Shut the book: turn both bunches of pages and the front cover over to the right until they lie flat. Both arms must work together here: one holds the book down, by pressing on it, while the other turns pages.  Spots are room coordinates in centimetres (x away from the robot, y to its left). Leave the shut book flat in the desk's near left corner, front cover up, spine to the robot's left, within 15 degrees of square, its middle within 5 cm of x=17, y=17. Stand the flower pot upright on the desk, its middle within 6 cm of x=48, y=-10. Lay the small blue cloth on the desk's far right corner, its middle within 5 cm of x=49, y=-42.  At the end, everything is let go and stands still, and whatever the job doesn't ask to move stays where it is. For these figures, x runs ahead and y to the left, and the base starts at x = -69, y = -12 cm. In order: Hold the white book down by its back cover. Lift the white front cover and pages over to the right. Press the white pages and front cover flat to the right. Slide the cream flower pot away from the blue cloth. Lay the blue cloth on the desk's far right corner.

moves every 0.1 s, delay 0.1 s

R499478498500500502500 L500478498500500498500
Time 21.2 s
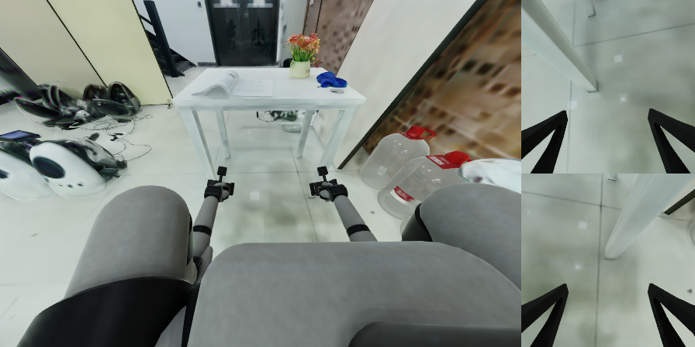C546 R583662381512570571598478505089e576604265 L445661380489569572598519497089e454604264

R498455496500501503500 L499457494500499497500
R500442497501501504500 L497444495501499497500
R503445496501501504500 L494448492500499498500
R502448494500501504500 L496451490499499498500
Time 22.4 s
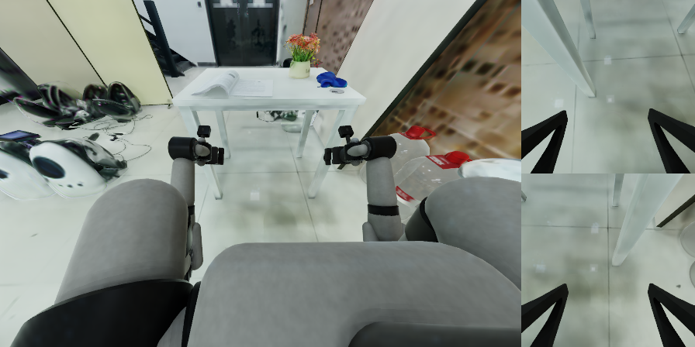C546 R579598375500569572600497504089e580598272 L448598374499569572600502499089e449598271

R503462496500501501500e509472505 L494465495
R507462496501501500500 L491466494500499501500
R501473496497501500500 L497476495497499500500
R503462496501500500500 L496466494500501500500
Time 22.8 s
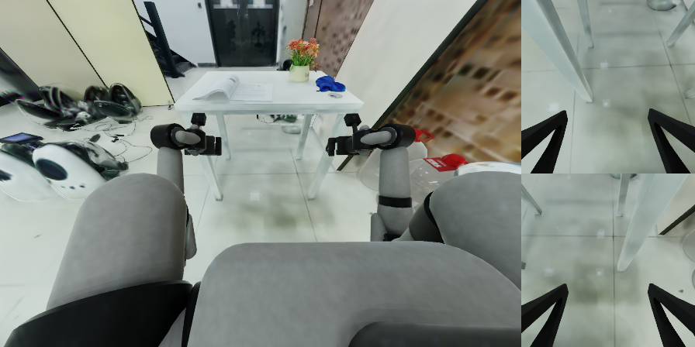C546 R579591374498567574600499504089e583596275 L446591373500567574600501499089e446596273

R502473495499501500500 L497475493497498500500
R502482496497503500500 L496485495497497501500
R503473495499501500500 L498476494499499500500
R500475495497501501500 L501477494497500500500
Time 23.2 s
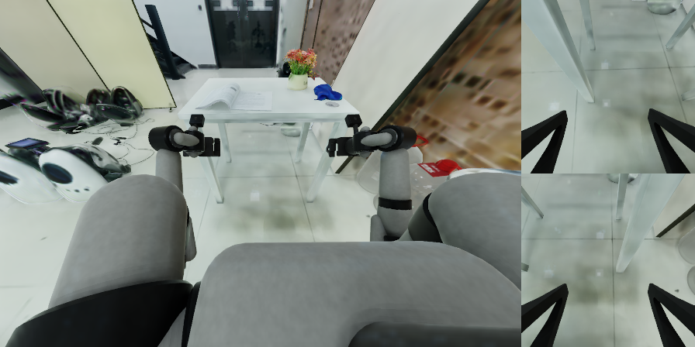C546 R579594373497568573600500504089e583597274 L446593371500568573600500500089e446596272

R504462494501499500500 L499464493501501500500
R503471495499501500500 L498473493497499501500
R504482496497503499500 L496486495496498501500
R502475495499501500500 L495476493498499501500
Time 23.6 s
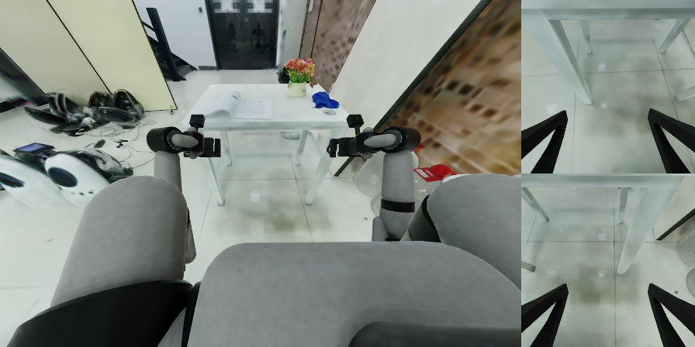C546 R579593372498568574600499503089e583598272 L446593370501568574600500499089e446597271

R501476494497501501500 L498479493497498500500
R503462494501499500500 L497464492501500501500
R500472495499500500500 L497473493497498501500
R503482496496503498500 L497485495496498502500
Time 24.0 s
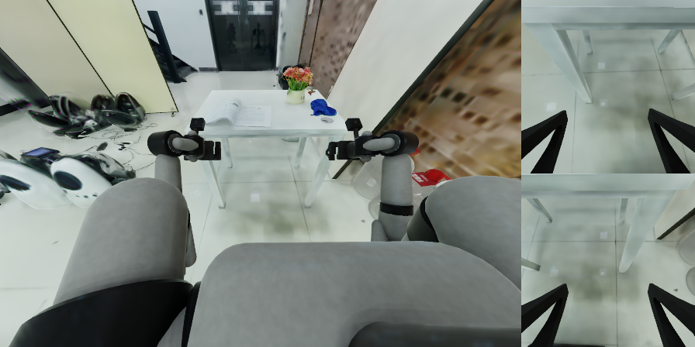C546 R579593370497567574600501504089e582599271 L447592369502567574600499499089e446598270

R503474494499500499500 L496476493498499501500
R502475494497501500500 L500479492497499500500
R504462494501499500500 L496465492501501501500
R500472495499500500500 L496474493496498502500
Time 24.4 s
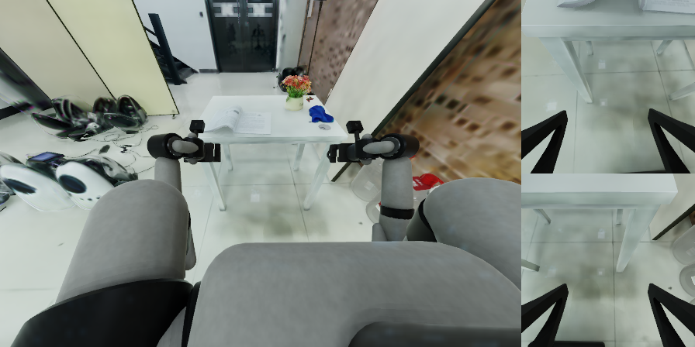C546 R579596369496568573600501505089e582600269 L446595367502568573600499499089e447599268

R503483496496503499500 L498485495496498502500
R502474494499500500500 L497475493499499501500
R502475494497502500500 L499479492497499500500
R503462494501499499500 L497465492501501501500
